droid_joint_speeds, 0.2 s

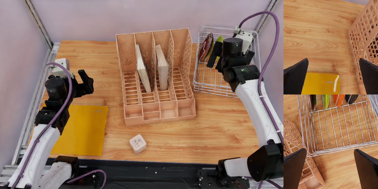R joints 9 78 77 -34 24 19, 387 -303 278, 80 -28 -52, -35 -93 -4, 84. L joints -4 50 40 -7 -1 -15, 323 274 237, 95 -6 -31, 2 -97 24, 84. Camera -172 8 961, 52 2 -86, 2 -100 -1

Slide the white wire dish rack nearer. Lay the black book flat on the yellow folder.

[-0.02, 0.05, 0.06, -0.11, 0.02, 0.19, 0.47, -0.16, 0.02, -0.01, 0.02, -0.17, -0.05, 0.24]
